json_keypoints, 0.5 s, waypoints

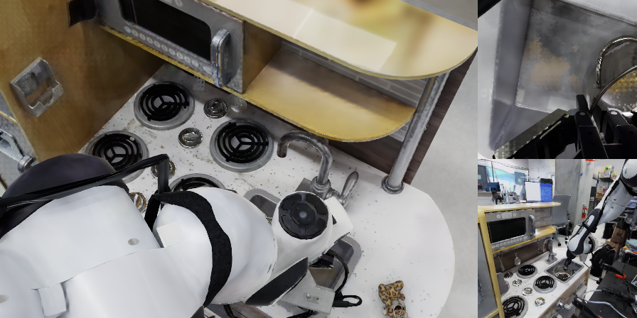R 634 -186 -18, 23 8 -97, -31 95 0, 8. Camera 212 -341 990, 45 31 -84, 56 -83 0
{"arm": {"points": [607.2, -195.4, 98.6, 638.8, -199.9, -17.9, 630.0, -172.9, -17.9]}}

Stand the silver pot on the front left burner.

{"arm": {"points": [609.4, -207.2, 124.4, 639.8, -207.7, 7.8, 633.5, -188.6, 7.9]}}
